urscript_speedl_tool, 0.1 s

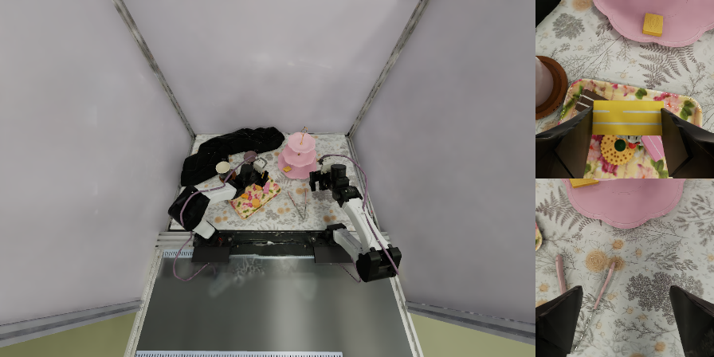R 248 787 433, -24 62 74, 95 1 30, 86. L -38 847 506, 59 43 68, 76 -2 -65, 61. Camera 961, -1 87 49, 100 2 0

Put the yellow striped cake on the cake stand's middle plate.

speedl(in_tool([-0.011, -0.248, 0.071, 0.54, 0.11, -0.40]), a=5) # right
rq_move(16) # right
speedl(in_tool([0.179, -0.105, 0.125, -0.59, 0.20, 0.25]), a=5) # left
rq_move(95) # left
